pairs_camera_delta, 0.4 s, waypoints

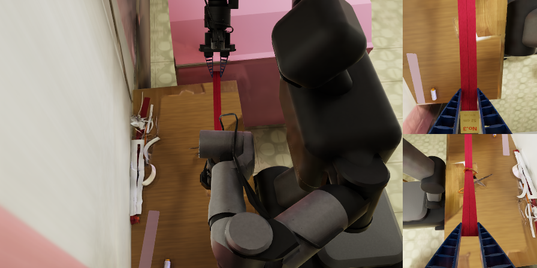R 53 -213 1274, 1 94 34, -100 2 -2, 25. L 61 171 1054, 0 50 87, 100 -1 1, 24. Camera 1214, 0 -51 -86

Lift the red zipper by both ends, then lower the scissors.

R: position x=+0 y=+70 z=+125 rotation rx=-1.2 ry=+0.6 rz=+0.2 grip=-3 | L: position x=+0 y=+75 z=+122 rotation rx=+2.0 ry=-0.4 rz=-0.1 grip=-4
